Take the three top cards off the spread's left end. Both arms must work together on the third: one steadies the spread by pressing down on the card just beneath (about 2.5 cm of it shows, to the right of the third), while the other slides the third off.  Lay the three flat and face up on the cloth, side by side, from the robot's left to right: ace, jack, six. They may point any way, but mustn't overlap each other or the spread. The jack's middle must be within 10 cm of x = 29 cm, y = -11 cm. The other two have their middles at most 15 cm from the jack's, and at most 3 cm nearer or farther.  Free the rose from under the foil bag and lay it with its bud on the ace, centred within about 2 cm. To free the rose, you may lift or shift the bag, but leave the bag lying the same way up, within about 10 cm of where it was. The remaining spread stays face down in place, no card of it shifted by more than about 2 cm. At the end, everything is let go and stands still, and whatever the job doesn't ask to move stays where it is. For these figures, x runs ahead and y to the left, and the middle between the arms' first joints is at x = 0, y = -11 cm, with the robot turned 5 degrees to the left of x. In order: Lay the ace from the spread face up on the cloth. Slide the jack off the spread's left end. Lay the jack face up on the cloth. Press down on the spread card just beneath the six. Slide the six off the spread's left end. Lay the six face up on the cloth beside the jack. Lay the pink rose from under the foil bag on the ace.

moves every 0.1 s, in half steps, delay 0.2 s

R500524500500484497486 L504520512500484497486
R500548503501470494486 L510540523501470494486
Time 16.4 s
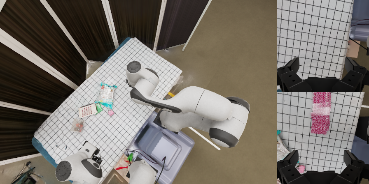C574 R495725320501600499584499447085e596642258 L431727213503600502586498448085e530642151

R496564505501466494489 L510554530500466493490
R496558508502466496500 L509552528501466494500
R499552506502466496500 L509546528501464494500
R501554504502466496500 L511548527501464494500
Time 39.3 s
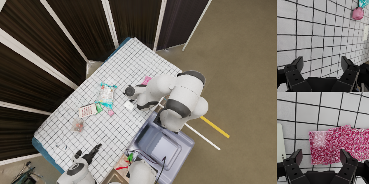C574 R496789323511598516555480581071e551635286 L424777217538577552545436562071e476637176

R505502516
R505502514
R505504514
R502502509
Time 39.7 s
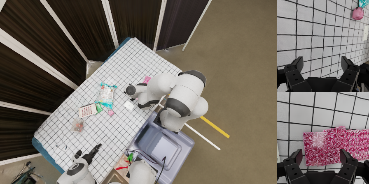C574 R497788327511598517555479581071e551635287 L424777217538577552545436562071e476637176

R500502503
hold
hold
R479504476495498504500
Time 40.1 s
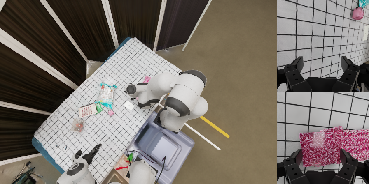C574 R498789328511598517555479581071e551635287 L424777217538577552545436562071e476637176

R461508452489498506500
R456510443489498506500
R458510449489498506500
R460508455490500507500
R462508454489500506500
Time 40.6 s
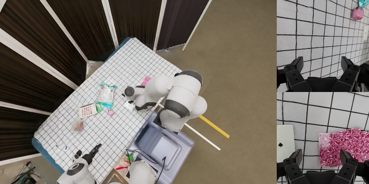C574 R491790319507599512554486583071e548636286 L424777217538577552545436562071e476637176

R475506471492498503500
R480504480494498502500
R481506482495500504500
R478506474495500504500
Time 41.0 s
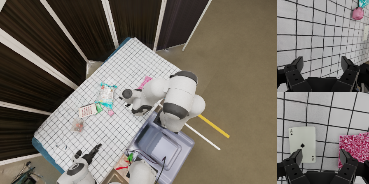C574 R485791311504600506554493584071e545636286 L424777217538577552545436562071e476637176

R481504479495500504500
R486502485
R487502487497498502500
R489504486
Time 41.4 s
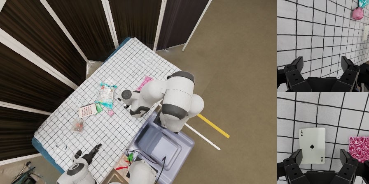C574 R482791307501600503555497584071e543637285 L424777217538577552545436562071e476637176

R487504490497500502500
R487504490
R490504490496500501500
R494502495
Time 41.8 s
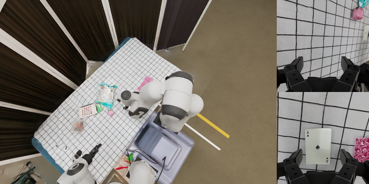C574 R480792305500600501554499584071e542637285 L424777217538577552545436562071e476637176

hold
hold
hold
hold
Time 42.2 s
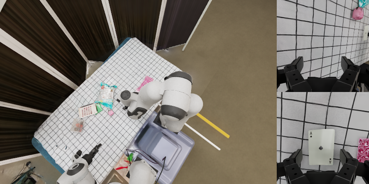C574 R479792304500600500554500584071e541638285 L424777217538577552545436562071e476637176

R500512500
R500518500
R500520500
R498516501
R498514501
R498512501
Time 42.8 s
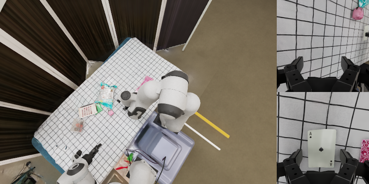C574 R479795303500600499554501584071e538639287 L424777217538577552545436562071e476637176

R498510501
R498508501
R498506501
hold
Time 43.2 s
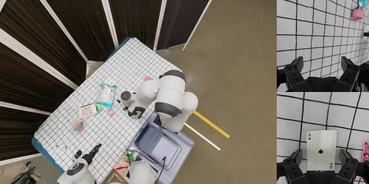C574 R479797303500600499554501584071e536640288 L424777217538577552545436562071e476637176

R498500501501500502472
R500500500503500500472
R502500499502500499475
R500502497500500500484
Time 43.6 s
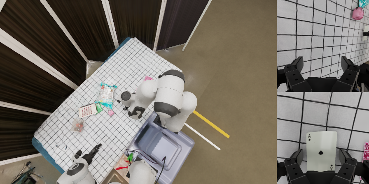C574 R479798304500600500554500584063e535640288 L424777217538577552545436562071e476637176

R503506500500500500491
R503504500500500500491
R503504500500500500491
R504504499
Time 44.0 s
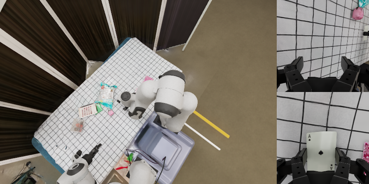C574 R478798304499600500554500584052e536640288 L424777217538577552545436562071e476637176

R504504499
R504504499
R504504499
R504504499
R504504499
R504504499
R504504499
R502484496
R501462492
R486462465
R473476442
R475498441499502498490
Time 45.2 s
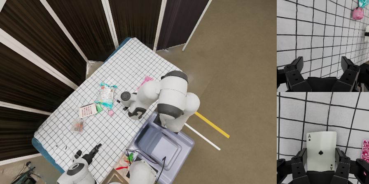C574 R478794302499600500554500584052e538639286 L424777217538577552545436562071e476637176

R474500449
R472496451
R467498434501502502490
R468500432
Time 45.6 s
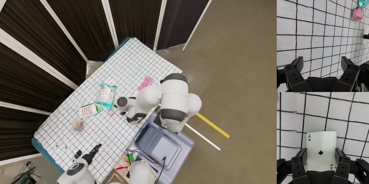C574 R473792291500600500555500584052e539638282 L424777217538577552545436562071e476637176

R469500440500502500490
R469500440
R468498439502504499490
R469498436
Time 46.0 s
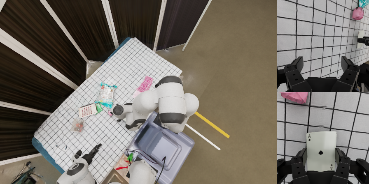C574 R467792277500600500556501583052e535639280 L424777217538577552545436562071e476637176

R470500438
R468500439
R468500439501502502490
R468498439
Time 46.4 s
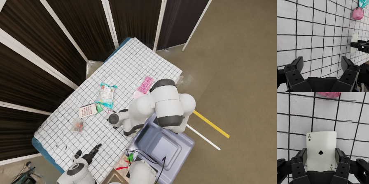C574 R461793264500600500557500582052e531641277 L424777217538577552545436562071e476637176

R470500438500502500490
R468498442
R470498448502502499490
R482498466
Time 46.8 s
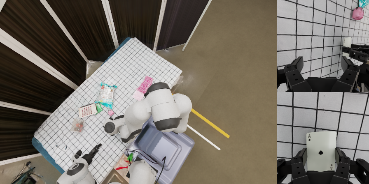C574 R455793250500600499558501581052e527643274 L424777217538577552545436562071e476637176

R487502473
R485506477
R484506472501502502490
R486504478
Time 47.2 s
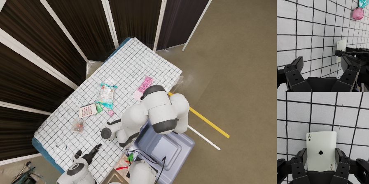C574 R452793243501600500559500581052e523645272 L424777217538577552545436562071e476637176

R491500489
R495506496
R494510499
R494514499
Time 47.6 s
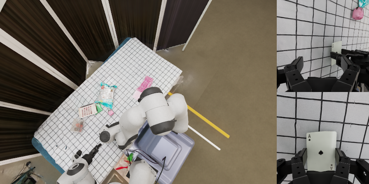C574 R450794238500600500560500580052e521647270 L424777217538577552545436562071e476637176

R494512499
R497510500
R496504501501500502519
R496500501501500502519
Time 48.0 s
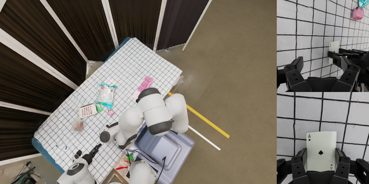C574 R450797238501600500560500580052e519649270 L424777217538577552545436562071e476637176

R497500500501500502519
R497498500501500502510
R497496500
R497496502
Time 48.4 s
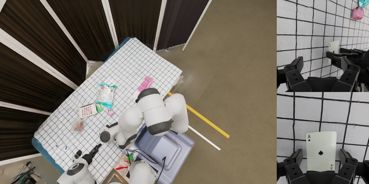C574 R449798238500600500560500580070e518649270 L424777217538577552545436562071e476637176

hold
hold
hold
hold
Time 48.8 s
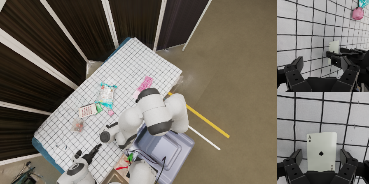C574 R449798238500600500560500580071e519648270 L424777217538577552545436562071e476637176

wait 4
R502466503
R505432506
R520438533500500497500
R533474553502498496500
R533508556
R527504552502498499500
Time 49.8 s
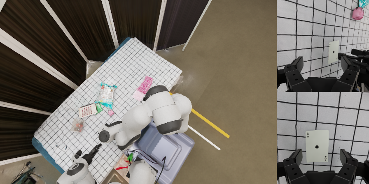C574 R451787243500600502560498580071e528643271 L424777217538577552545436562071e476637176

R530494552
R535498562503500498500
R520502540
R520502535502498499500
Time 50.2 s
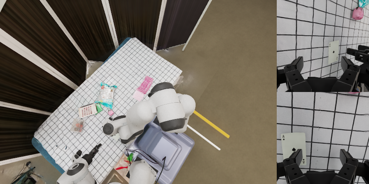C574 R458788255502600504559496581071e532641274 L424777217538577552545436562071e476637176

R524500545
R537500568503498498500
R520500543
R518500534
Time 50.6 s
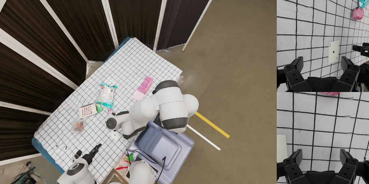C574 R464788265504600505558494581071e536639275 L424777217538577552545436562071e476637176

R524500545502500499500
R536500570503500498500
R519500541
R517500532502498499500
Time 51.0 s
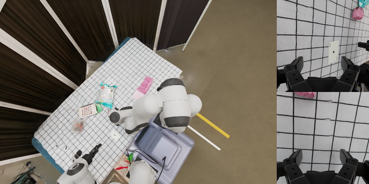C574 R468788273505600506558492581071e539638277 L424777217538577551545436562071e476637176

R524502545503498498500
R536502570
R521500544
R518500534503498500500
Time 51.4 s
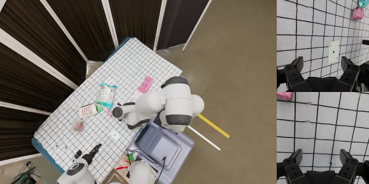C574 R474788285507599509558489581071e543637278 L424777217538577551545436562071e476637176

R524500545
R537500568503500498500
R521500544
R517500535503498498500
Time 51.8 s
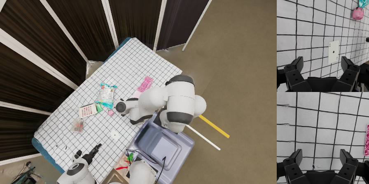C574 R480788295507599511557487581071e546636280 L424777217538577551545436562071e476637176

R522500546
R536500570503498498500
R522500546
R518502534503498500500
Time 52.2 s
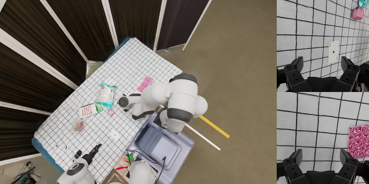C574 R485788305509599513556484581071e548636282 L424777217538577551545436562071e476637176

R523502543504498499500
R534502564
R521500544
R513498527502500499500
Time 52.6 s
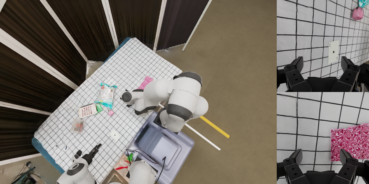C574 R491789314510598515555482581071e549635284 L424777217538577551545436562071e476637176

R512500526
R516500533
R512500529502498499500
R509502518
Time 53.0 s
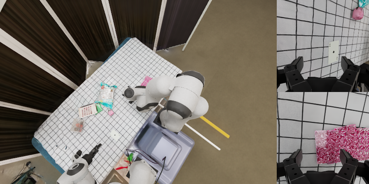C574 R494788321511598516556481581071e551635286 L424777217538577551545436562071e476637176

R507502515
R505502516
R504502515
R504502515
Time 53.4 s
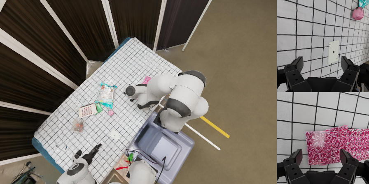C574 R497788325511598517555480581071e551635287 L424777217538577551545436562071e476637176

R505502516
R503502510
R499502506
hold
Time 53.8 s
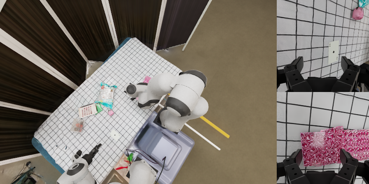C574 R498788328511598517555480581071e552635287 L424777217538577551545436562071e476637176

hold
hold
hold
hold
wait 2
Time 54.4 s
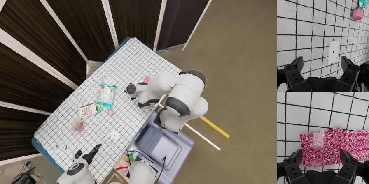C574 R498789328511598517555480581071e551636288 L424777217538577551545436562071e476637176

hold
R511520504502492499500
R520538510502486499500
R519542511500492500500
R509528511
R498512507
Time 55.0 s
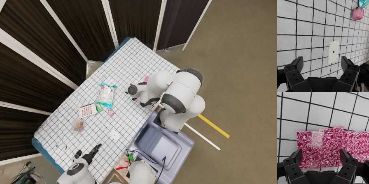C574 R500794329511598518550479584071e548637291 L424777217538577551545436562071e476637176

R498510501
R493508478
R484504457
R478502441
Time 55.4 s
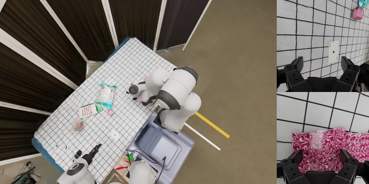C574 R500797330510598518549480585071e544638294 L424777217538577551545436562071e476637176

R480498445
R482498451
R485498451
R492500466
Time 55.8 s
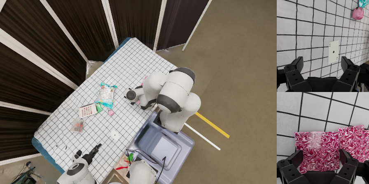C574 R496797319510598518549480585071e542638291 L424777217538577551545436562071e476637176

R497486487
R501474502498500501500
R494474495492500506500
R487486487486500508500
